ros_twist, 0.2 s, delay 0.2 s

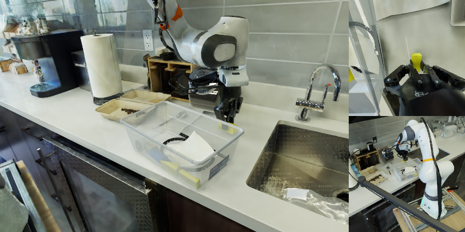R 658 -93 42, 1 0 -100, 100 -1 1, 30. Camera 81 -439 419, 61 65 -45, 71 -70 -6

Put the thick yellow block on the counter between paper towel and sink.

twist: {linear: {x: 0.002, y: 0.000, z: -0.028}, angular: {x: -0.01, y: -0.02, z: 0.00}}
gripper: {position: 0.000}
